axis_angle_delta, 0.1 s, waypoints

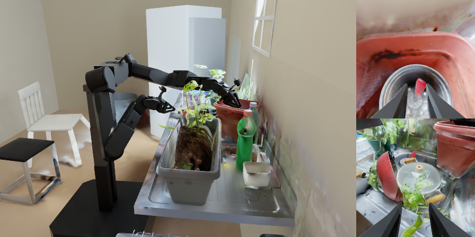R 352 -76 152, 80 48 -36, 51 -86 -1, 39. L 713 -112 189, 71 -38 -60, -44 -90 4, 27. Camera 545 -1481 608, -10 93 -34, 99 11 0

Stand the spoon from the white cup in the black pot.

right position: 0.1 0.0 0.1; rotation: 0.27 0.60 0.75 0.4
left position: -0.7 2.2 4.5; rotation: -0.40 -0.89 -0.19 2.5; gripper: 2.6
